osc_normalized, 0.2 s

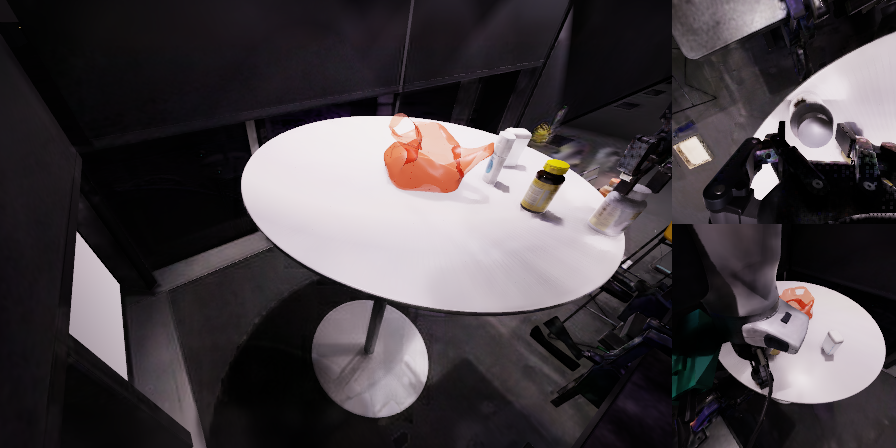R 347 -177 95, -2 -1 -100, 41 91 -1, 62. Camera 294 520 332, 65 -44 -62, -54 -84 3

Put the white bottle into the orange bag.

[0.002, 0.001, 0.001, -0.002, -0.002, -0.004, 0.52]
